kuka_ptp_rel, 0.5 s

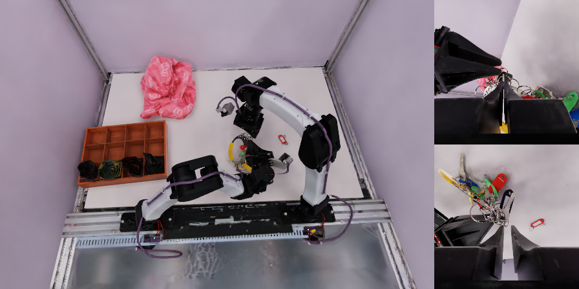R joints 33 112 101 -76 -5 -33, 296 -115 124, -2 10 -99, 91 -40 -6, 14. L joints -77 129 66 56 -67 64, 265 -109 105, 98 -19 -5, -11 -33 -94, 2. Camera -177 47 947, 47 -2 -89, -5 -100 0

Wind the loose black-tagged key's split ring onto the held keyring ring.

R: PTP_REL {A1 1.34, A2 2.48, A3 2.67, A4 -2.25, A5 1.82, A6 -1.32}
R: GRIP(14.0)
L: PTP_REL {A1 -0.21, A2 2.70, A3 0.67, A4 4.69, A5 -0.82, A6 11.68}
L: GRIP(0.0)
